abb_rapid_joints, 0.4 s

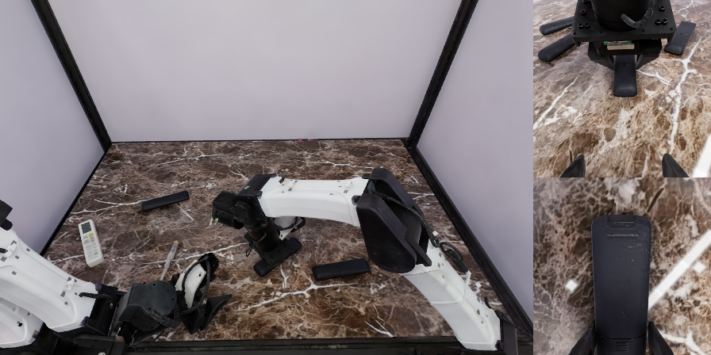R joints 67 140 117 -73 14 112, 236 -20 20, 16 -20 -97, -74 -67 1, 38. L joints -83 86 12 42 -32 -17, 128 99 57, 61 -65 -45, -73 -68 -1, 58. Camera -174 -20 663, 73 3 -68, 4 -100 -1
T_ROB_R: MoveAbsJ [66.9,140.1,116.9,-73.3,14.1,111.8], vmax, fine, tool0;
T_ROB_R: g_MoveTo 37.5;
T_ROB_L: MoveAbsJ [-82.5,86.5,12.5,42.2,-32.2,-16.9], vmax, fine, tool0;
T_ROB_L: g_MoveTo 57.9;

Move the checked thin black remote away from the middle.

T_ROB_R: MoveAbsJ [66.8,140.1,117.5,-74.2,14.0,111.2], vmax, fine, tool0;
T_ROB_R: g_MoveTo 67.7;
T_ROB_L: g_MoveTo 58.4;
